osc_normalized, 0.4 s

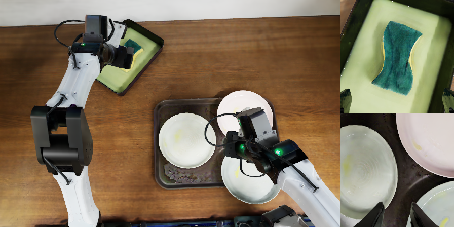R 236 -144 110, 38 22 -90, -13 -95 -29, 26. L 549 183 110, 53 -18 -83, -31 -95 0, 86. Camera 28 32 898, 36 -1 -93, -4 -100 0

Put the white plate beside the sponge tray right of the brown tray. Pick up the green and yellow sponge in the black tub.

[-0.001, 0.014, -0.072, -0.003, 0.008, -0.001, 0.46, 0.035, -0.010, -0.042, 0.000, 0.000, 0.000, -0.85]
